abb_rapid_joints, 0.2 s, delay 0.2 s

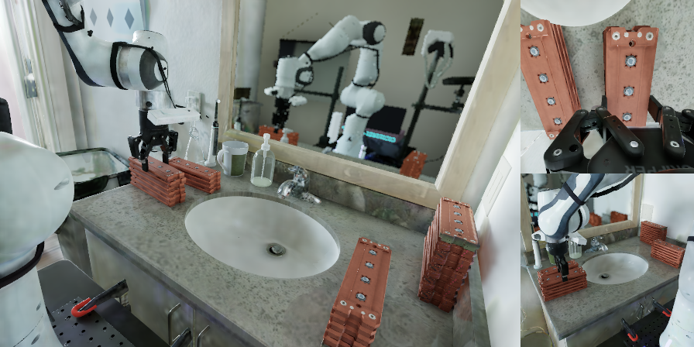R joints 20 3 9 -134 -1 136 -56, 445 245 87, 0 -1 -100, -99 11 0, 61. Camera -44 -374 401, 81 45 -38, 52 -85 11
MoveAbsJ [20.2,2.9,8.7,-134.0,-0.6,136.4,-55.7], vmax, fine, tool0;
g_MoveTo 60.9;

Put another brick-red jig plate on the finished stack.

MoveAbsJ [19.1,-1.3,8.0,-135.3,0.3,133.7,-58.1], vmax, fine, tool0;
g_MoveTo 20.7;
